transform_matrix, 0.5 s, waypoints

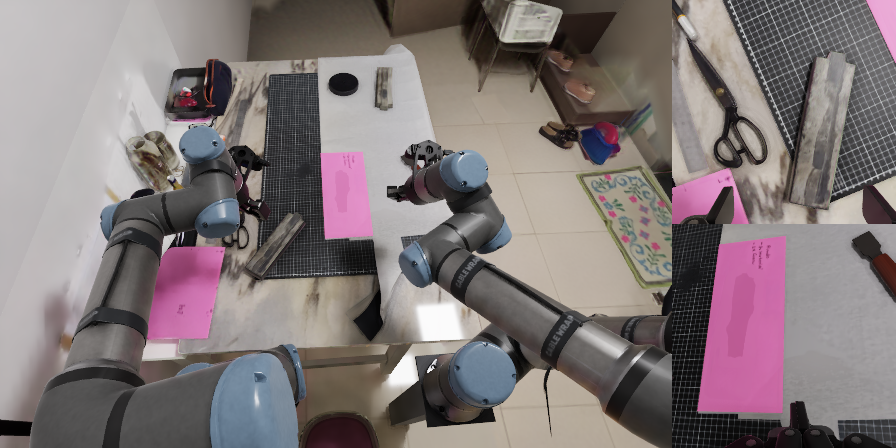R 438 -188 205, 44 19 -88, 2 -98 -21, 0. L 420 211 198, 15 -3 -99, -42 -91 -3, 88. Camera -98 7 987, 51 -3 -86, -7 -100 -1
right matrix: 0.899 0.016 0.438 0.438 -0.076 -0.978 0.193 -0.188 0.432 -0.207 -0.878 0.205; gripper: 0.000
left matrix: 0.897 -0.417 0.147 0.420 -0.417 -0.908 -0.035 0.211 0.148 -0.030 -0.989 0.198; gripper: 0.088

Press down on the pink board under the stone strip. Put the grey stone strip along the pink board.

right matrix: 0.906 0.007 0.423 0.473 -0.138 -0.940 0.311 -0.100 0.400 -0.340 -0.851 0.078
left matrix: 0.813 -0.582 -0.004 0.439 -0.582 -0.813 -0.002 0.156 -0.002 0.004 -1.000 0.100
